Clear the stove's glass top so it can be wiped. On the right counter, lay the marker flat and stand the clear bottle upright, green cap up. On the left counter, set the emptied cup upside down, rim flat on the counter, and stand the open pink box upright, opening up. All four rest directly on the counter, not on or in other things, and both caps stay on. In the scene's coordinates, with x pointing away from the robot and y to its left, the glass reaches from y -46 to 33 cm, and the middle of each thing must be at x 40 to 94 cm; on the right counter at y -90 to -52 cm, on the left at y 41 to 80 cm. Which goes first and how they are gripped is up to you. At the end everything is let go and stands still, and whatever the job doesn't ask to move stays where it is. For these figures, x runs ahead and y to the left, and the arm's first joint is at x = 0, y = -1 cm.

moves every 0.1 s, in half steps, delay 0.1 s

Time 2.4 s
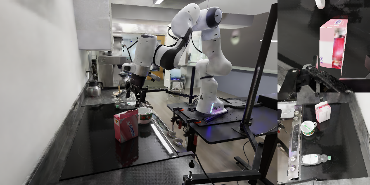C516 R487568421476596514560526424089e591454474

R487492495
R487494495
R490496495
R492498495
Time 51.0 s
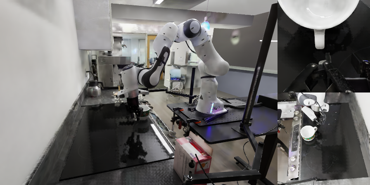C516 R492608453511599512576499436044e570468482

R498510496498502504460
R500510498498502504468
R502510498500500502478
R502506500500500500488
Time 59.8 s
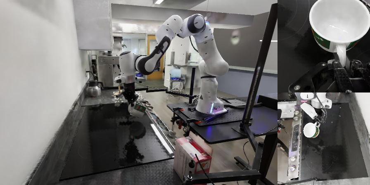C516 R485588466507599514576504435017e578460486

R529454493495496493490
R527454493495496493490
R527454493495496493490
R523454494496498496490
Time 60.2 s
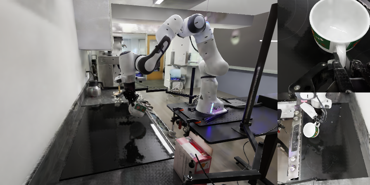C516 R486587465509599514576502435017e579460486

R516460498
R510474501
R508490501
R506504503
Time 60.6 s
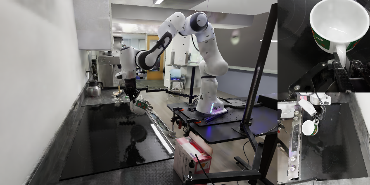C516 R488581465510599513577500436017e582458487

R502510500
R498510500
R494506499
R490504497
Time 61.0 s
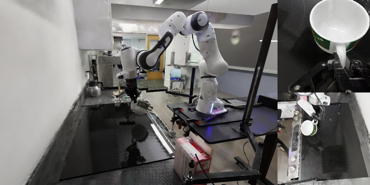C516 R490582465511599513577500436017e583457487

R490504497
R490504497
R490504497
R492504497
R494504499
R494504499
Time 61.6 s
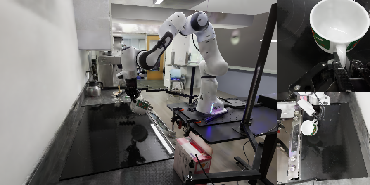C516 R489582465510599512577500436017e582457487

R496502500
R496500500
R496500500
R496498500
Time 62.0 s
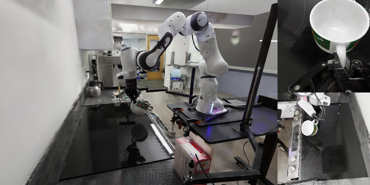C516 R489582465510599512577500436017e582457487

hold
hold
hold
hold
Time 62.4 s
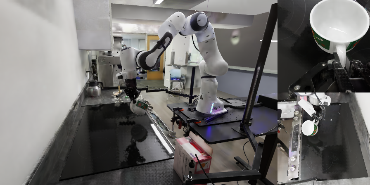C516 R489582465510599512577500436017e582457487

hold
R500496496494496503490
R501490490489490509490
R499478450478480516490
R506466412467472523490
R515456367465470522490
R524448340467470523490
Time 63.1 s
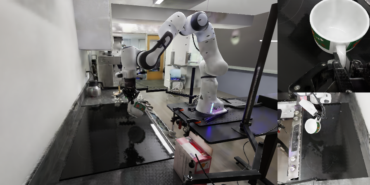C516 R485581456502600501581499442017e583457487

R525446326472472521490
R521450321474474519490
R518456321476474517490
R509460322476476516490
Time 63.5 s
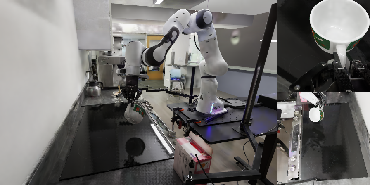C516 R486574428494599486588499453017e586455484

R500462319476474514490
R490466314474474513490
R481470307473470511490
R477474304469468511490
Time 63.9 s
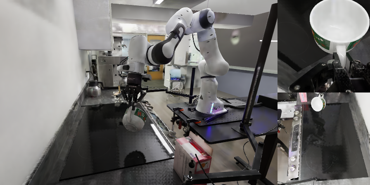C516 R489567398490596473594500465017e583458478

R472478300465460508490
R466480297461456508490
R464484295453446507490
R462488291447438506490
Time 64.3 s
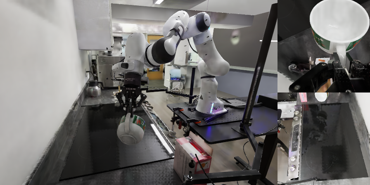C516 R487564370494590456599499485017e574468473

R476504292437436501490
R488518294428436494490
R509536306423450490490
R522550315421466485490
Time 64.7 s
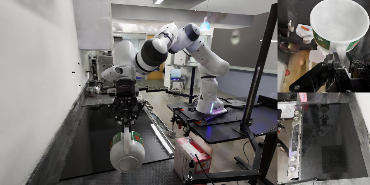C516 R489565341513573433598499518017e560488469

R534562339427482486490
R540564355433492487490
R533564385443496490490
R524562408451498491490
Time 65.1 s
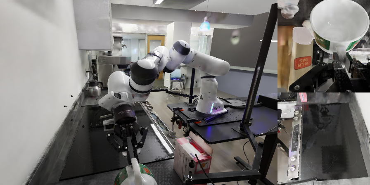C516 R497578322525548416596498528017e553512464

R507568438466500496490
R494572459476502499490
R485548494486502500490
R481520522490502501490
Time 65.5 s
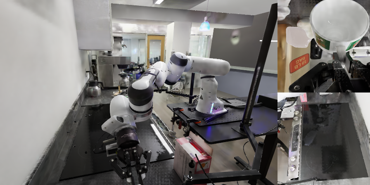C516 R497589317526536411596498527017e553526461

R484526551498498504490
R486532571501498506490e481478548
R493542582505496507490e480472554
R501550587509494507490
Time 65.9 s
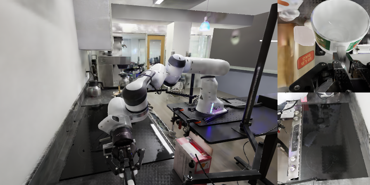C516 R491590324524534409597498524017e552528465

R506558589515492508490
R508564589517492508490
R511572586519492508490
R513576584521492508490
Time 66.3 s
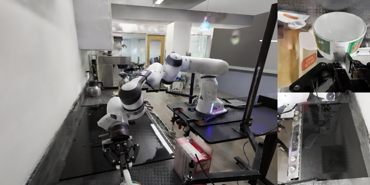C516 R487594334523536410597498524017e550527471

R513580580523492511490
R516582576525492511490
R516584570527490511490
R517584564527490511490
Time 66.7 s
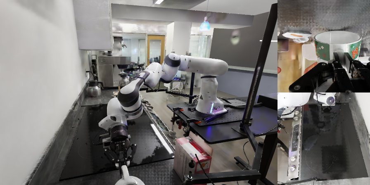C516 R485604344522542412597498524017e549526475

R518580554527490511490
R519576544527492511490
R519562532523492509490
R520548522521492508490
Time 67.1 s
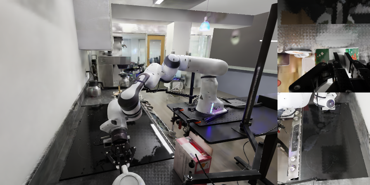C516 R484615352522551417597499525017e548527476

R519532512517494508490
R517522506515494508490
R518516504513494505490
R518516502513494505490
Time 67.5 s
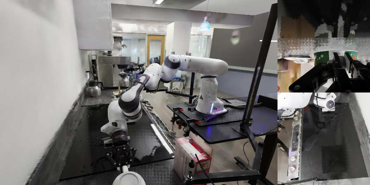C516 R484617354522553418597499525017e549527476

R516514502511494505529
R516514502511494505529
R516512502510496503529e504476484
R512506501508498501520e503478488
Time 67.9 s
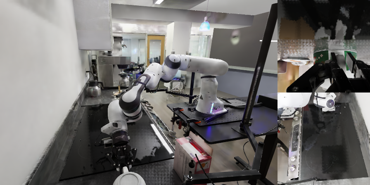C516 R485619354523556421596500528036e549526475

R508500501504500500510
R504496500
R502496502
hold
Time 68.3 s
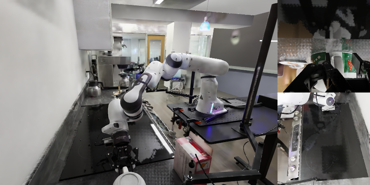C516 R486619354523559422596500528046e549524473

hold
hold
hold
hold
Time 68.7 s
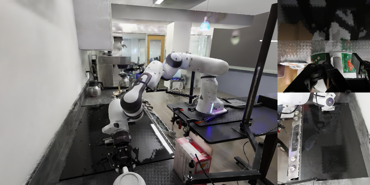C516 R486619354523559422596499527046e549524474

hold
hold
R500498496
R500498496
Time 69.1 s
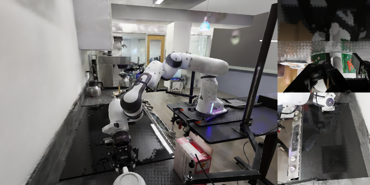C516 R486619354523558422596500528046e549524474

R500498496
R500498496
hold
hold
